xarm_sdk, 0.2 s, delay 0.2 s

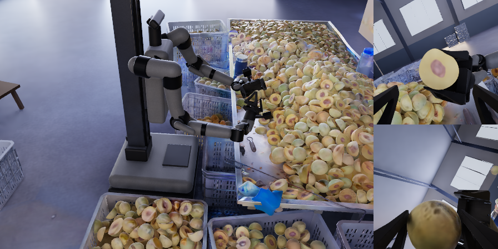R 542 -22 644, 28 70 66, 44 52 -74, 61. L 534 42 634, 7 -98 20, -91 -14 -40, 89. Base. Camera 349 -1500 1461, -9 82 -56, 99 11 0
right.set_servo_cartesian([542.1, -22.4, 643.7, -48.3, -9.2, -29.9])
right.set_gripper_position(575)
left.set_servo_cartesian([533.6, 42.3, 634.2, -62.8, -63.6, 159.2])
left.set_gripper_position(841)
base.move(0.0, 0.0, 0.0)

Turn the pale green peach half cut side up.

right.set_gripper_position(543)
left.set_servo_cartesian([532.4, 17.4, 637.3, -62.8, -63.5, 159.0])
left.set_gripper_position(847)
base.move(0.0, -0.1, 0.0)
